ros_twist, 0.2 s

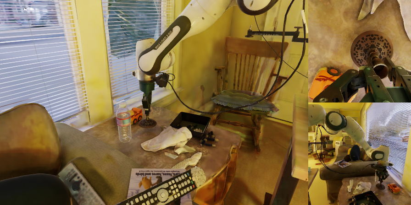R 725 87 114, -1 1 -100, -44 90 1, 26. Camera 203 788 544, 52 -75 -40, -83 -56 -1

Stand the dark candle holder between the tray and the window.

twist: {linear: {x: 0.000, y: 0.000, z: 0.000}, angular: {x: 0.00, y: 0.00, z: 0.00}}
gripper: {position: 0.000}
